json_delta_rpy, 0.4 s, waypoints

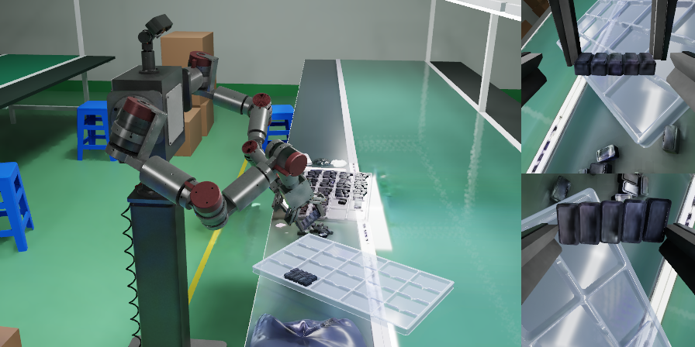R 503 -189 95, 29 49 -82, 78 37 50, 70. L 478 -152 122, 59 -74 -34, -75 -35 -56, 81. Camera 518 -1835 856, -10 93 -34, 99 11 0

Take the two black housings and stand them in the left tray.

{"right": {"position": {"x": 0.1, "y": -0.1, "z": 0.0}, "rotation": {"roll": 0.1, "pitch": 0.0, "yaw": 0.1}, "grip": 0.77}, "left": {"position": {"x": 17.6, "y": -28.3, "z": -14.9}, "rotation": {"roll": 0.2, "pitch": 0.1, "yaw": -0.7}, "grip": 1.00}}
